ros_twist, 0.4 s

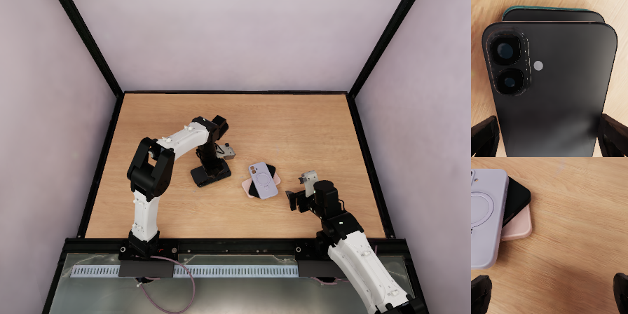R 201 -234 83, 72 24 -65, 33 -94 1, 93. L 304 100 50, -10 -2 -99, -89 -44 10, 71. Camera -162 10 962, 49 -1 -87, 0 -100 1

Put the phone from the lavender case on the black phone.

right_twist: {linear: {x: 0.000, y: 0.000, z: 0.000}, angular: {x: 0.00, y: 0.00, z: 0.00}}
right_gripper: {position: 0.093}
left_twist: {linear: {x: 0.000, y: 0.000, z: -0.029}, angular: {x: -0.01, y: 0.01, z: -0.01}}
left_gripper: {position: 0.030}
